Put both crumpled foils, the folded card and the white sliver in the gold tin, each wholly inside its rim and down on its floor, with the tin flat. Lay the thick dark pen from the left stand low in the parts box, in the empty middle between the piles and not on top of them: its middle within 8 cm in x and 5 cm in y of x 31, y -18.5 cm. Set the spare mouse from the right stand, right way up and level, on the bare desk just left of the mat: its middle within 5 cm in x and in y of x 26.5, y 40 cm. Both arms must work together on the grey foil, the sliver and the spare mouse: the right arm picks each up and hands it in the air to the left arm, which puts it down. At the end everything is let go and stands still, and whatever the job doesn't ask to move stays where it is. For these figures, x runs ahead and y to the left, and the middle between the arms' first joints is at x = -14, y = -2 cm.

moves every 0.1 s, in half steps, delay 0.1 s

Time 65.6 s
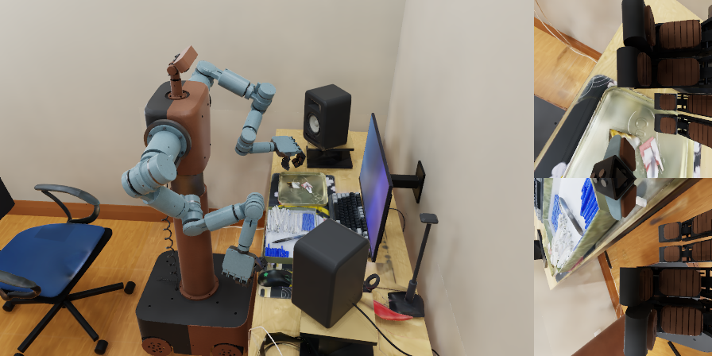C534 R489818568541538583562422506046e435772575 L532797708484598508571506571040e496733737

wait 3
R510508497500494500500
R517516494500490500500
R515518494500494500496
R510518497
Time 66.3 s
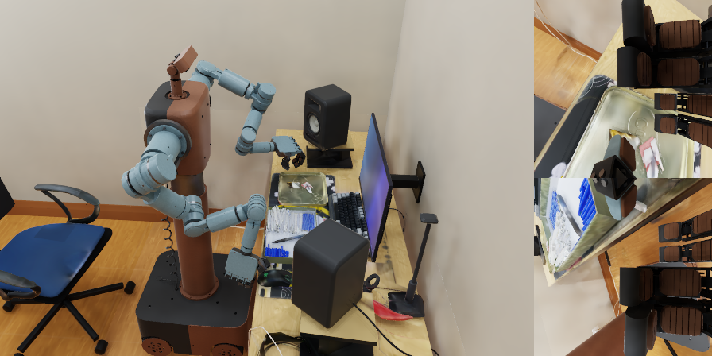C534 R491820567537538585562422508044e436772573 L532797708484598508571506571040e496733737

R504510500
hold
hold
hold
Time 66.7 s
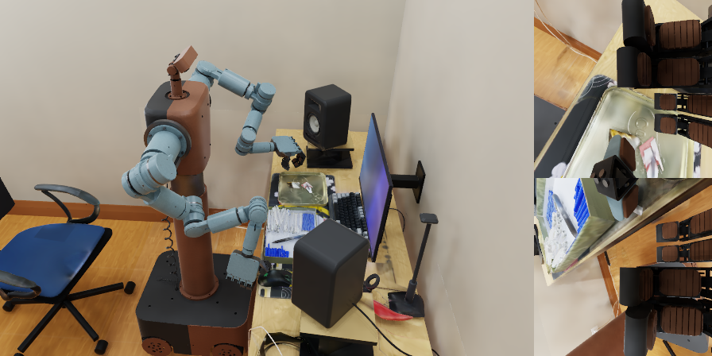C534 R492822567537538585562422509040e437772573 L532797708484598508571506571040e496733737

R500500498
R498500498
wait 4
R498502498
R498504500
hold
R500504500
R500504500
hold
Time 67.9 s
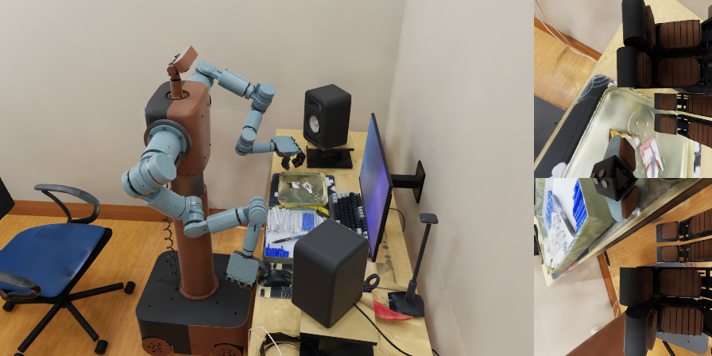C534 R492823567537538585561422509040e436773572 L532797708484598508571506571040e496733737

R500504500e498504486
R500506500e498504484
R500500500
R500500500
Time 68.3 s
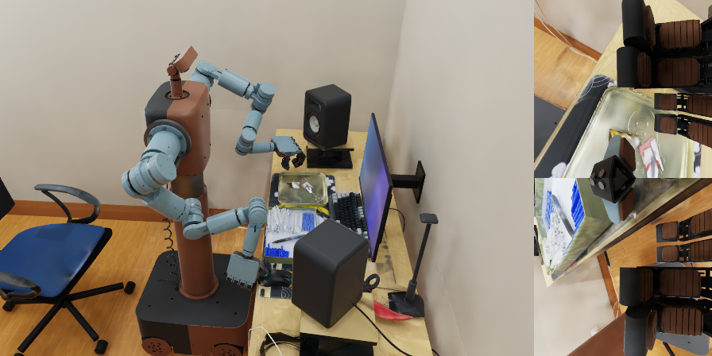C534 R492823567537538585561421508042e436773571 L532797708484598508571506571040e496733737

hold
hold
R498500498500500500496
R496500499
R496498500500500500493
